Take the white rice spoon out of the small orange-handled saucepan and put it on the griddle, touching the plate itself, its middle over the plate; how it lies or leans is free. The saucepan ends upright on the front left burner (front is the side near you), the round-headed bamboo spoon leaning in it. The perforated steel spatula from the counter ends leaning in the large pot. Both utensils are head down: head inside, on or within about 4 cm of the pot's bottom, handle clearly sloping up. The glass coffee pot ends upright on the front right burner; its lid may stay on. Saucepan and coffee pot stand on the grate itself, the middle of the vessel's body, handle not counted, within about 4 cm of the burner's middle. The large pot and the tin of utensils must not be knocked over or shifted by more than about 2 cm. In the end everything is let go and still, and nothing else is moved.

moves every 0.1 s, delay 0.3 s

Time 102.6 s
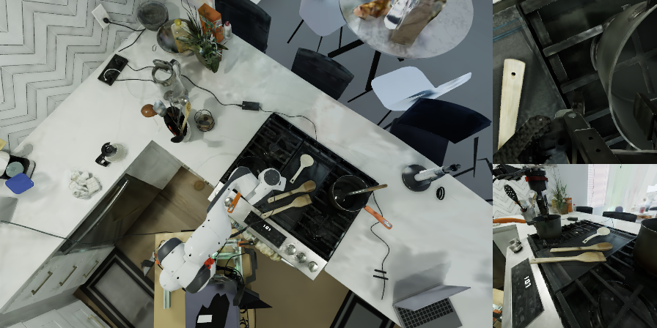C576 R525833305496599510451489586043e443747214

R525533477502508484500
R516528484501506487500
R514529486501505488500
R514527488501505489500
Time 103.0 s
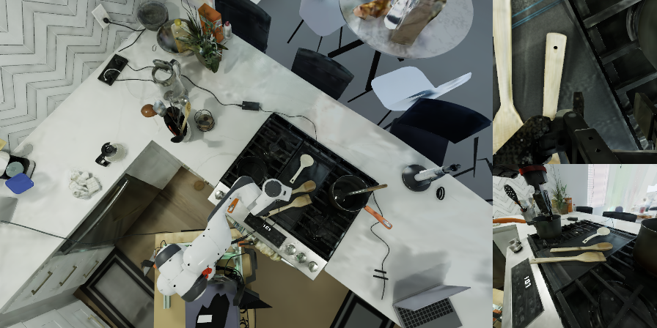C576 R536836297510599512457493590043e442747209

R515527488500505489500
R514526489500504490500
R510519493500503492500
R508517497500502493500
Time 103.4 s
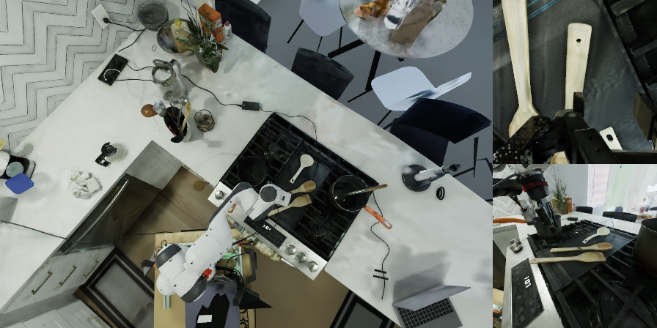C576 R541844293519597512462496592043e442747209

R507514499500501494500
R506513500500501494500
R506512500500501495500
R505511500500500495500
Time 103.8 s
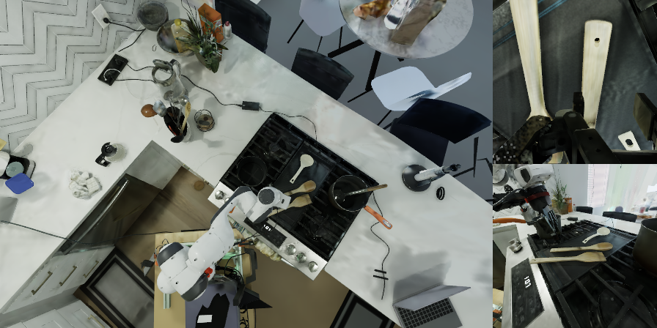C576 R544850291523597511465498594043e443747210

R505510500501500495500
R505510500501500495500
R504509499500500495500
R503506499500500496500
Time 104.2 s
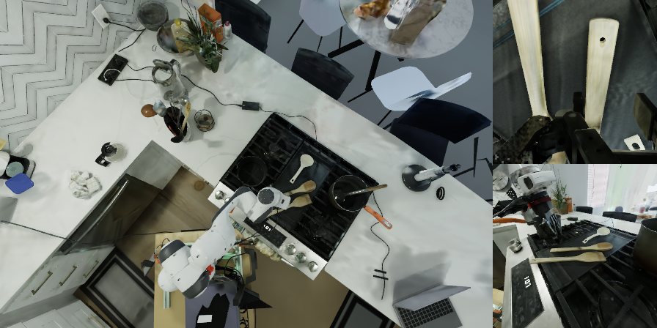C576 R545853291525596510466499594043e444747212

R502503500500500496500
R501501501501499496500
R501500501501499496500
R500500501501499496500
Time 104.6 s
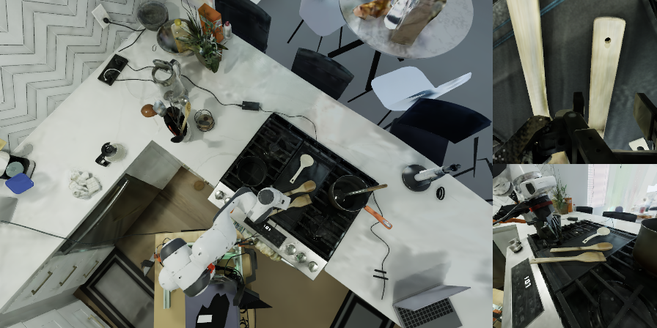C576 R546856290526596510466500594043e445747214

R500500500500499497500
hold
hold
R498499500
